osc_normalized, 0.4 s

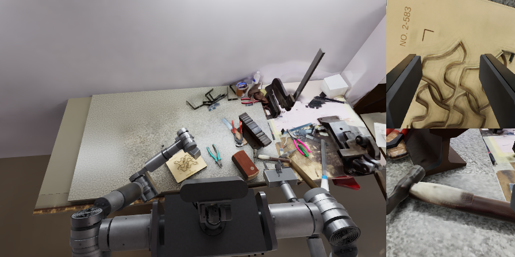R 360 -416 85, 91 1 -41, 2 -100 2, 80. L 462 49 78, 10 -10 -99, -74 -67 -1, 36. Camera -95 45 1246, 53 -2 -85, -7 -100 -2

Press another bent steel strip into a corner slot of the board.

[0.000, 0.000, 0.000, 0.000, 0.000, 0.000, -1.00, 0.676, 0.561, -0.094, -0.146, -0.129, 0.323, 0.12]
